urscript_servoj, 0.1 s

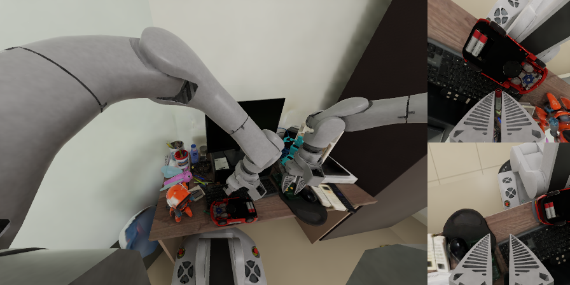R joints 69 -72 -159 -115 -18 40 58, 230 -329 148, 0 0 -100, 20 98 0, 39. L joints -42 -14 123 -104 -42 54 -47, 250 -52 108, 25 22 -94, -65 76 1, 12. Base. Camera -117 25 645, 84 0 -54, -1 -100 -1
servoj([1.2077, -1.2579, -2.7709, -2.0135, -0.3178, 0.6938, 1.0063]) # right
rq_move(173) # right
servoj([-0.7331, -0.2393, 2.1497, -1.8209, -0.7324, 0.9402, -0.8138]) # left
rq_move(230) # left
set_base([0.000, 0.000, 0.0000])

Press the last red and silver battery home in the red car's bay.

rq_move(170) # right
servoj([-0.7295, -0.2342, 2.1318, -1.8861, -0.6350, 0.8952, -0.8323]) # left
rq_move(255) # left
set_base([0.000, 0.000, -0.0001])
